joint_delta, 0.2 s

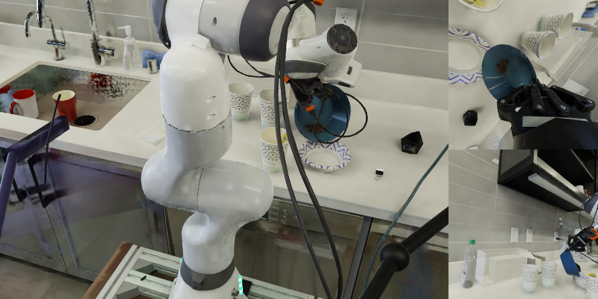R joints 4 -11 -17 -141 64 159 -23, 568 -110 190, 66 22 -72, 47 62 63, 4. Camera -589 -246 790, 76 27 -58, 33 -94 -1

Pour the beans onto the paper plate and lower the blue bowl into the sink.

R518446462455621491362496
